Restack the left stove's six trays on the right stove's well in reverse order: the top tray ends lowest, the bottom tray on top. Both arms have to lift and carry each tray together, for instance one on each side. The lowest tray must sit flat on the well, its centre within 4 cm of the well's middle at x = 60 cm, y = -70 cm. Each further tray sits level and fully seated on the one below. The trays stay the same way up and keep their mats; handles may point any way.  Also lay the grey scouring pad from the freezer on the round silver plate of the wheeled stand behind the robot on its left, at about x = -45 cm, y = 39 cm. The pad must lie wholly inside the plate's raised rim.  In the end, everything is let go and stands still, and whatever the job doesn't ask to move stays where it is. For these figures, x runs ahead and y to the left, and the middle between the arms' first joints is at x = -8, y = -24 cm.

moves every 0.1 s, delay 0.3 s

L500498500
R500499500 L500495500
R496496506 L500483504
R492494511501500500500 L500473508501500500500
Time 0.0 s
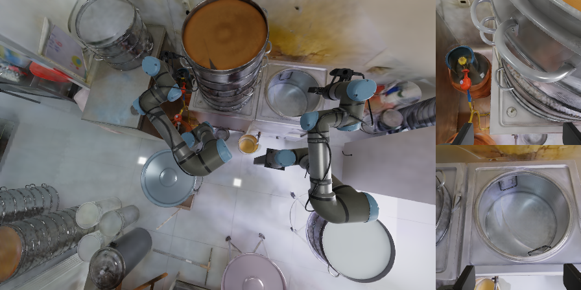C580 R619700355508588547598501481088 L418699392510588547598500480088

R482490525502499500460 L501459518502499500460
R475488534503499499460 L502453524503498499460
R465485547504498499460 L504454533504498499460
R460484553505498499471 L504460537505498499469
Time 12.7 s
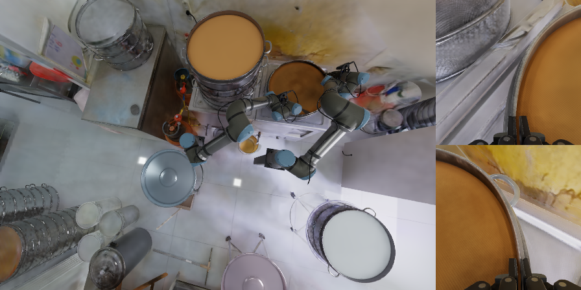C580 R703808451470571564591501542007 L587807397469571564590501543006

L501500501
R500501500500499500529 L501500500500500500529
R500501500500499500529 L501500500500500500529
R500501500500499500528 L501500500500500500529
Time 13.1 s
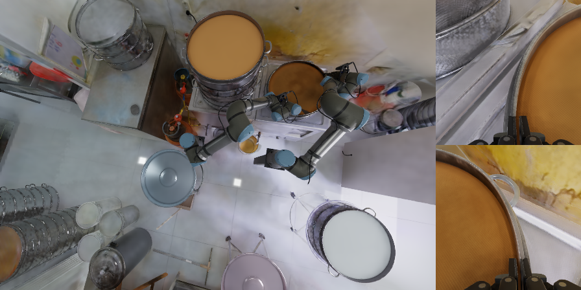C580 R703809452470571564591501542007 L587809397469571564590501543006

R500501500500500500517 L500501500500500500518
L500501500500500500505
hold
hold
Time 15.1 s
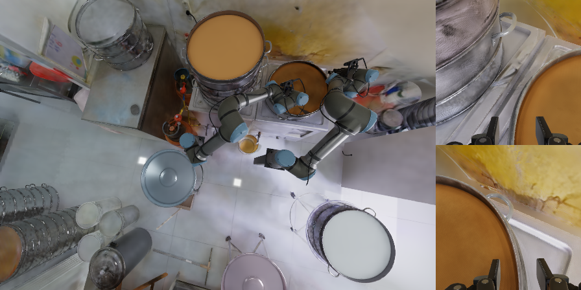C580 R705790446476571566594500534040 L585771403475571566594501534040

R504461487500506500500 L496431514500507499500
R504461487500506500500 L496431515501507499500
R498461487501506499500 L490431516501506500500
R492461487501507500500 L485431517500506500500
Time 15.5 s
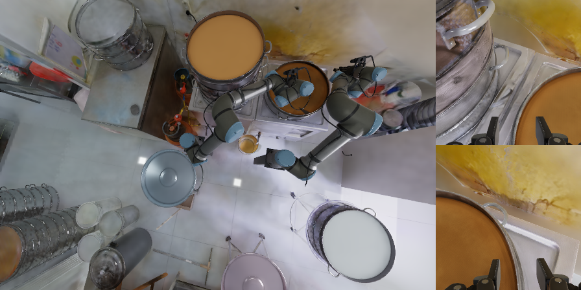C580 R707776441481571568596501526040 L584747408481571568596501526040

R478461490501507500500 L472431518500506500500
R467461493500507500500 L463432520500507499500
R454461495500506499500 L450441522500506499500
R448461496500506500500 L444450524500506500500
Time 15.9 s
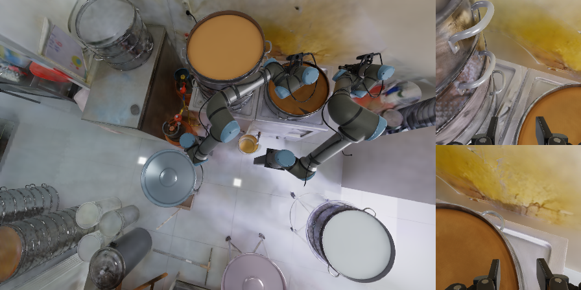C580 R706763437487571569598501518040 L580723413487571569598501518040

R443461496501506500500 L439465524500506500500
R442461496501506500500 L439475524500506500500
R441461496501506499500 L439488524500506500500
R440461496500506500500 L439493524501506500500
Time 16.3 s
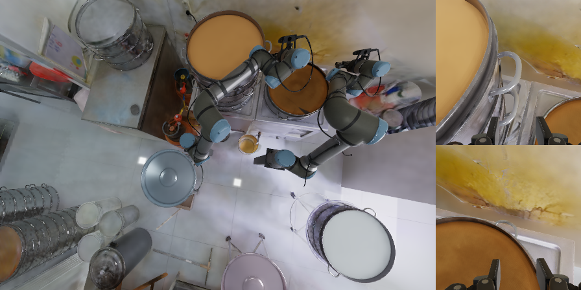C580 R689750434493571570599500510040 L563703421492571570599500510040

R440461496500507500500 L439497524501506500500
R440461496500507500500 L440497523500506499500
R440462496500506500500 L440497524500506500500
R440462496501506500500 L440497524500507500500
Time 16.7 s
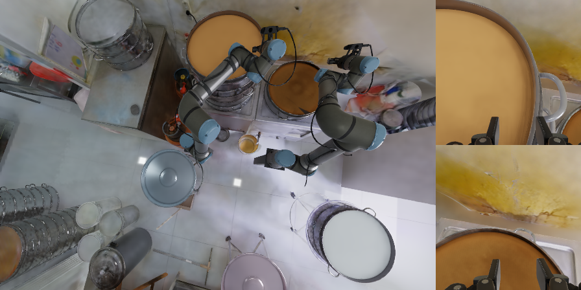C580 R668736433498571570600500502040 L541699430498571571600501502040

R439463496501506500500 L440498524500507500500
R438462496501506500500 L441498523500506499500
R438462497500506500500 L441498522500505499500
R439463498500505500500 L441497520501505500500
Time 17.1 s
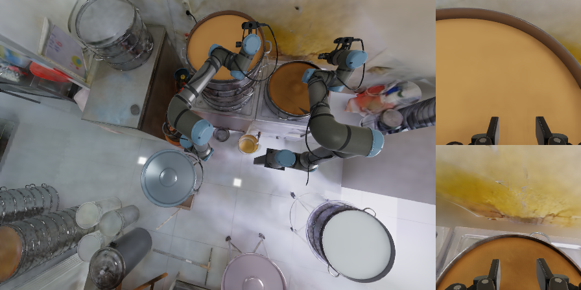C580 R646723432504571570600500494040 L519699439504571570600501494040

R439464501500504500500 L441498517501504500500
R440464503 L441498515
R440470507 L440498513
R440476508 L439498511
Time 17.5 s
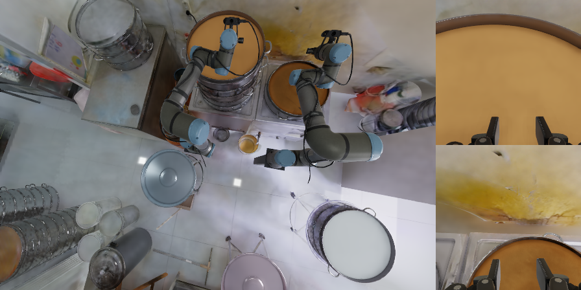C580 R624710431510571570599500487040 L497698447509571570599500487040

R440485510 L439498509
R440490509 L440498509
R440495510 L440498509
R440497510 L440499510
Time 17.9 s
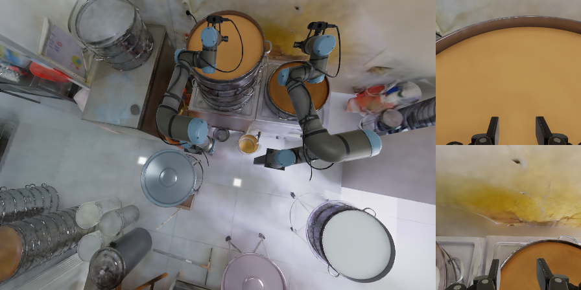C580 R601701433510571570599500486040 L476698452510571570599500486040

R440499510 L440499509
R440499510 L440499509
R442499509 L442499508
R444498509 L444499508
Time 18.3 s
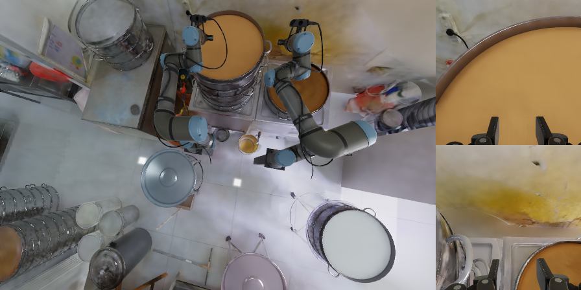C580 R580699437510571570599500486040 L454698455510571570599500486040

R453499508 L453499507
R461499507 L461499505
R476499504 L476498504
R485499502 L485499502
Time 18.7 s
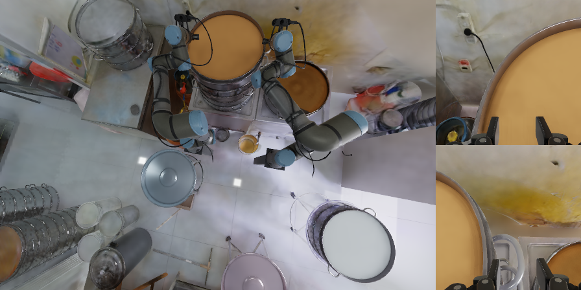C580 R559699440510571570599500486040 L433698459510571570599500486040

R494499500 L494499501
R497499500 L497499500
hold
hold
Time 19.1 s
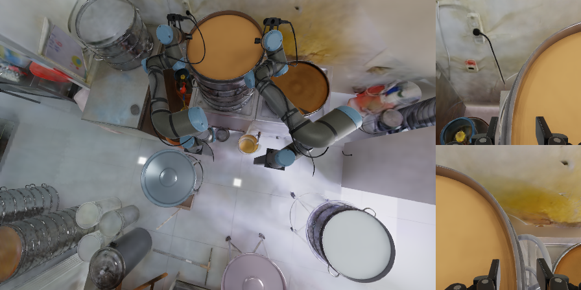C580 R550699442510571570599500486040 L424698460510571570599500486040

hold
R500506500 L499506500
R500512500 L499513500
R500521500 L500521500
R500524500 L500524500
R500522500 L500522500
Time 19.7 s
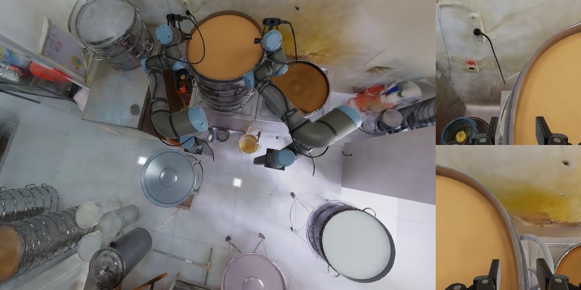C580 R550700442510571570599500486040 L424699460510570570599500486040

R500518500 L500518500
R500511500500501500486 L500511500499501500486
R500507500500501500486 L500507500499501500486
R500503500500500500461 L500503500500501500460
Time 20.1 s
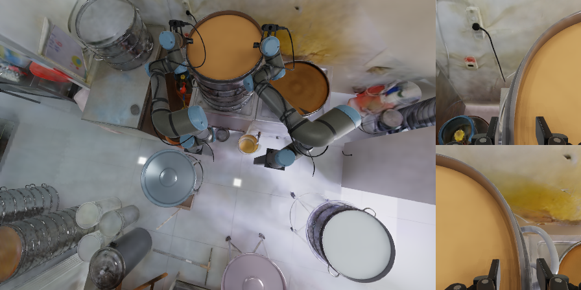C580 R550707442510571570599500486040 L424707460510570570599500486040

R500503499500500500473 L500501500500500500473
R500502499500500500475 L500501500500500500474
R500502499500500500491 L500501499500500500490
R499502499499499500493 L502501500500500500493
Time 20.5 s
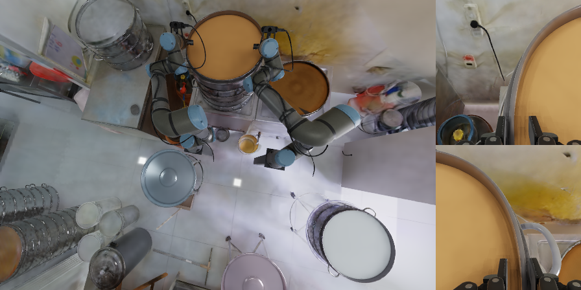C580 R550709442511570570599500485017 L424709460511571570599500485018

R499502499499499500493 L502501500500500500493
R499502499499500500493 L502501499500500500493
R499502499 L502501499
R499502499 L502501499
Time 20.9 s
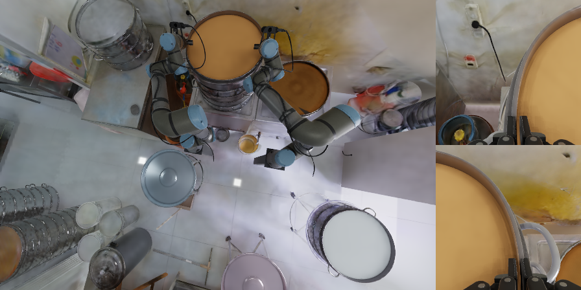C580 R550709442511570570599500485008 L423709460510571570599500485007

R499502500 L502501499
R499502500 L502501499
R499501500 L502501499
R499501500 L502501499
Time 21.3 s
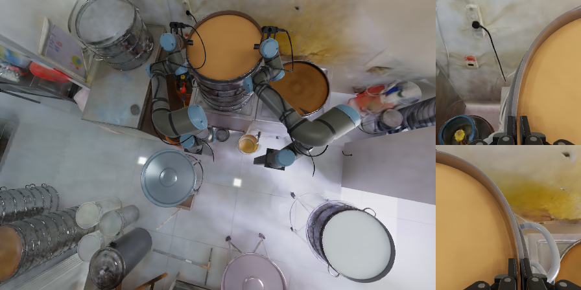C580 R550709442511571570599500484008 L423709460510570570599500486007

R499502500 L502501499
R499502500 L502501499
R499501500 L502501499
L502501499
R499498500 L501497500
R499494500 L500494500
R499483500 L500483500
R499472501 L500472500
R502467500 L502467500
R504468499 L505469499
R517478497 L517479497
R527486496 L528486495
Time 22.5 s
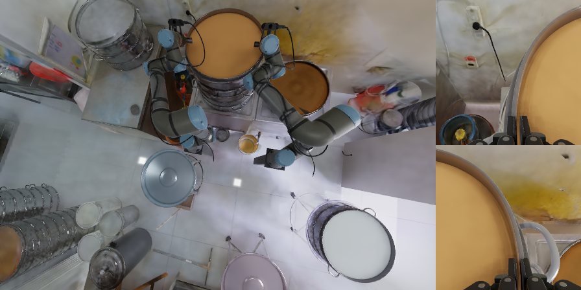C580 R550704442511571569599499485008 L423704460510571569599500486007

R547493492 L547494492
R557495490 L557495490
R568495488 L569496488
R570495488 L571496488
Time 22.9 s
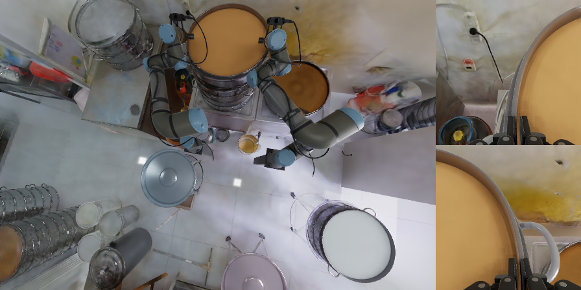C580 R557699441511571569599499485008 L430698459510571569599500485007

R573495487 L574497488
R573496487 L573496488
R572496487 L573496488
R572495488 L572496488
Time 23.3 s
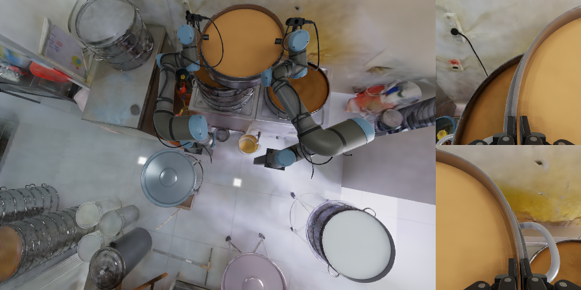C580 R581698437511571569599499485007 L454698455510571569599500485007

R572495488 L573497488
R572496487 L573497488
R572496487 L573497488
R572496488 L573497488
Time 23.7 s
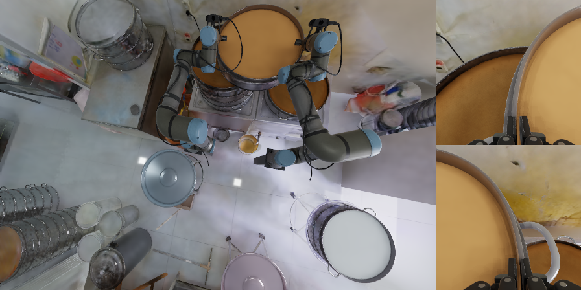C580 R608698433511572569599500485007 L481697451510571570599500485007

R572496489 L573498488
R572495489 L573497488
R572496489501499500493 L572498487
R572496491 L572497485500499499493
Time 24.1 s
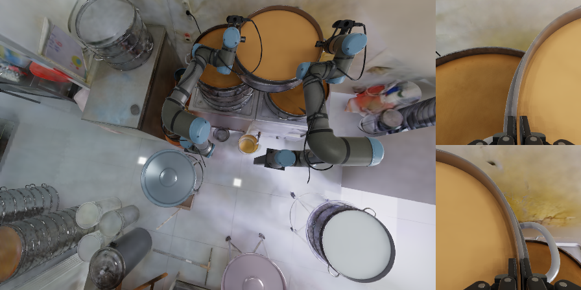C580 R634698428511572569599500485008 L508697446510571570599500485007

R573496494501497500493 L572498482500497499493
R573496497501495500493 L571497479500496500493
R574496502501493500493 L571498474501494500493
R573497506501492500493 L570498470501492500493
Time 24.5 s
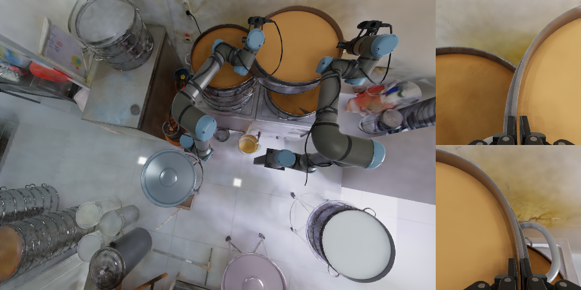C580 R661698424510572569599500486008 L534697442510571570599500486007

R570497511501490500493 L568498466501490499493
R567498513501489500493 L566498464501489500493
R553504517501488500493 L554505464501488500493
R541512519501488499493 L544513465500488500493
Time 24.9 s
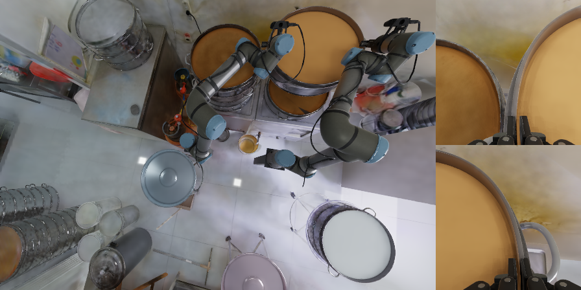C580 R688698425504571570600500494008 L560698432504571570600500494007

R521529523501487499493 L527530468500487499493
R510541525501487500493 L518543471500488499493
R498557526501487500493 L508558473501488500493
R494563527501488500493 L506566473501488500493
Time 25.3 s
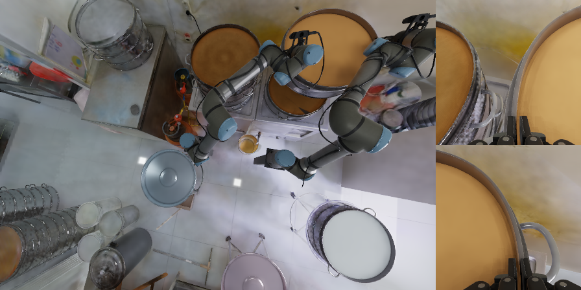C580 R707702432493571570600500509008 L579701419493571570600501510007

R492569524501489500493 L505571475501489500493
R492571523500490500493 L506571478501490499493
R493571517500492500493 L506571484501492500493
R494571515501493500493 L505571487501493500493
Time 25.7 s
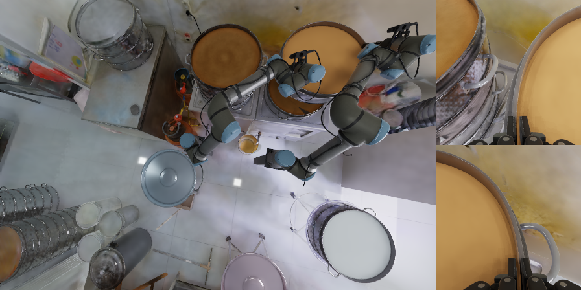C580 R707723441483571568597500525008 L583723409482571568597500525007

R495570509501495500493 L503570492500496500493
R495569507501496500493 L502569494500497499493
R497559503 L501559497
R498550502 L501550499
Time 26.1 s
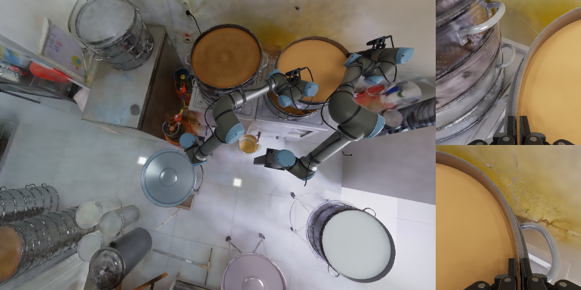C580 R705751447476571566594500534008 L585750403475571566594500535007

R499531501 L501531500
R499519501 L501520500
R499506501 L501506500
R498502501
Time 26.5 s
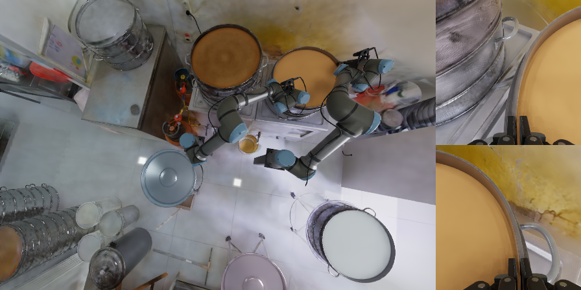C580 R705772448475571566593500536008 L585772401474571565593500536007

R498498501
R499498501 L501498501
R499498501 L500498501
R498498501 L500498501
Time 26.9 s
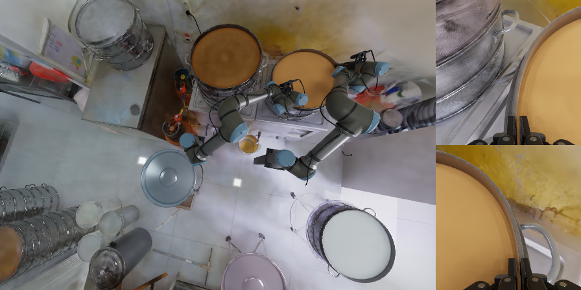C580 R705776448475571566593500536008 L585775401474571565593500536007

R499497501 L501498501
R499497501 L501497501
R499497501 L501498501
R499498501 L501498500
R499498501 L501498500
R499498501 L501498500
R499498501 L501498500
R499502501 L500503500501500500493
R499507500501500500493 L500507500
R499513500 L500513501502500500493
R499516500 L500516501
R499516500 L501516500
R499514500 L501514500
R499511500 L501511500
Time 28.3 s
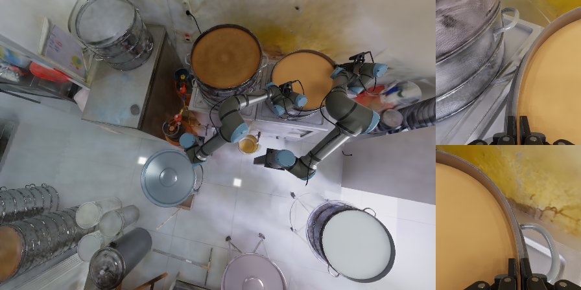C580 R705779448475570566593499536008 L585778402474570566593500536007

R499509500 L501509500
R499506500 L501505500
R499504500 L501503500
R499502500501500501528 L501501500500500500528
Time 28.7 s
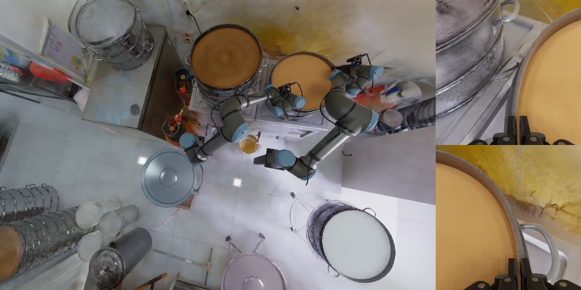C580 R705784448475570566593499536008 L585784402474570567593500536007

R499501500501500501528 L501500500500500500528
R499500500501500501528 L500500500500500500528
R501502499499500500515 L499501500500500500517
R501502499 L499501500500500500505
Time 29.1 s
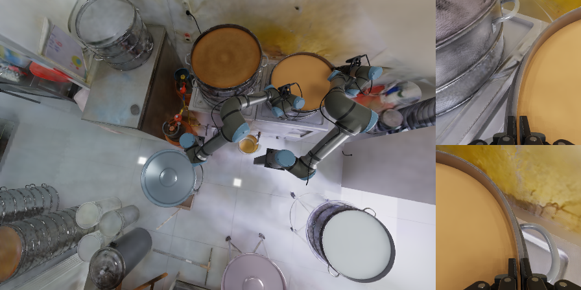C580 R704785448474570567593500536014 L585785402474570567593500536013

R501502499
hold
hold
hold
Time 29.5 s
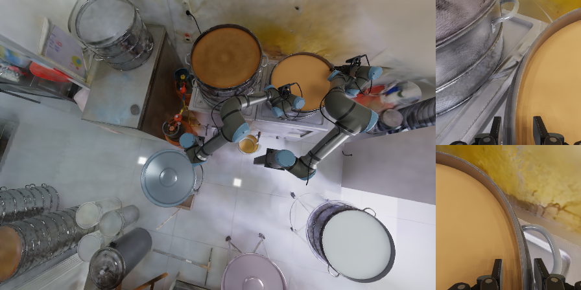C580 R704785448474570567593500536035 L585785402474570567593499536035

hold
R501499500 L500498500
L500496500
R501496499 L500487501
R500494499 L500478501
R501488496500502500506 L500462504500502500505
R502483495501503500506 L499452506500503500505
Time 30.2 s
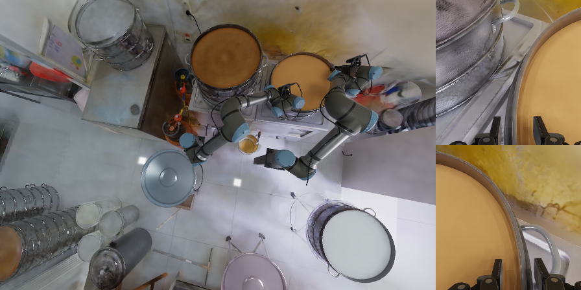C580 R704785448474570567593500536035 L585784401474570567593500536035

R503480491501505500505 L498441510500505500505
R503479489500505500500 L497437512500505500500
R499478487500506500500 L491434515500506500500
R494477487500507500500 L486433517500506499500
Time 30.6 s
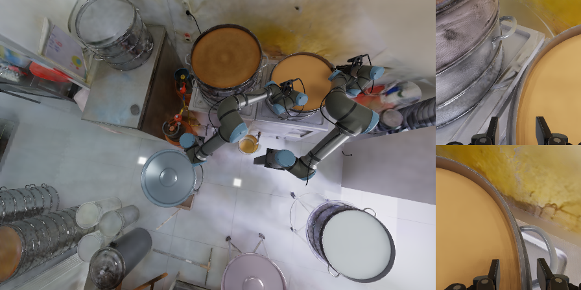C580 R705782447476570567594500534041 L584771403476570567594500534040

R481478489500507500500 L473434519500507499500
R470477492500507500500 L465436521500507500500
R456478494500507500500 L451443523500507500500
R450477494500507500500 L445450524500507500500
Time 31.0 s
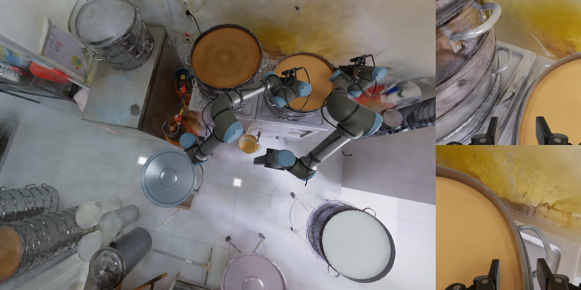C580 R704775442481570569597500526041 L580747408481570569596500527041

R443477495500506500500 L440465525500507500500
R443477495501506500500 L440475525500507500500
R441478496501507500500 L439488526500507500500
R441478495500507500500 L439494526500507499500
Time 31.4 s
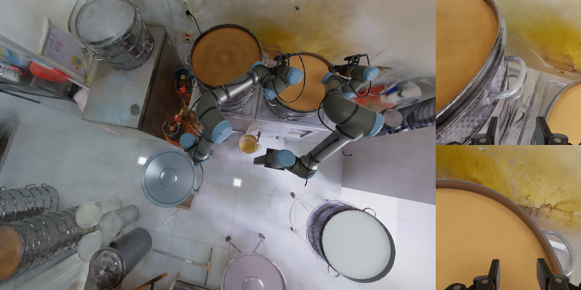C580 R689768439487570570598501517041 L563726417487570570598500518041

R441478495500507500500 L440499526500507500500
R441478495500507500500 L441499525500506500500
R440479495500507500500 L441499525500506500500
R439478495500507500500 L441499525500507499500
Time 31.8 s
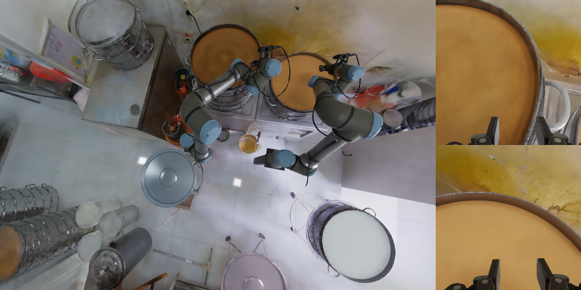C580 R668761437493570571600500509041 L540722426494570571600500509041

R439478495500506500500 L441500526500507500500
R439478495501507500500 L441500526500507500500
R439479494500507500500 L442500526500507500500
R439479494500507500500 L442499525500507500500
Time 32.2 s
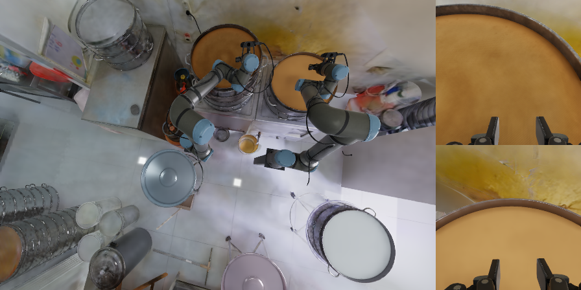C580 R646753436500571571600500500041 L518722435500570571600500500041

R438479494500506500500 L443499525500507500500
R438480494500506500500 L443500525500507500500
R437480494500507500500 L443500525500507500500
R438480494500507500500 L444500525500507500500
